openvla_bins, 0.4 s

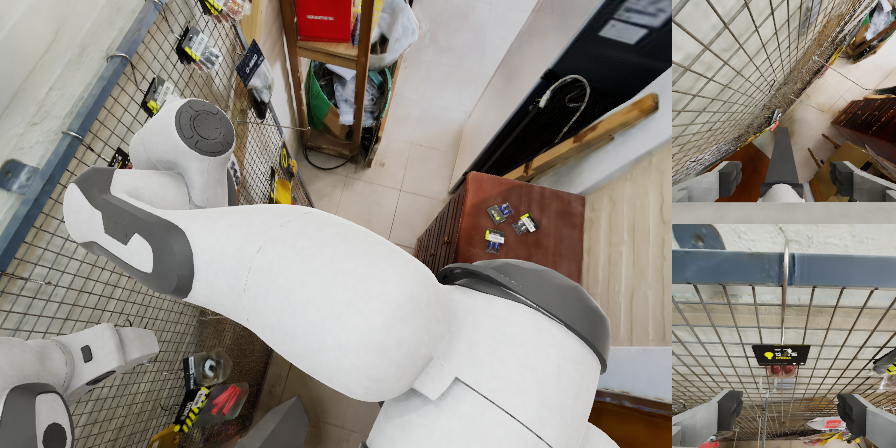R -336 -99 618, -67 4 75, 29 -91 30, 76. L -361 240 570, 3 36 93, 88 -45 15, 78. Camera 1108, 0 -32 -95

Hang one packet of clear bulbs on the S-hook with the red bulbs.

168 126 128 125 140 124 255 128 128 128 128 128 128 255
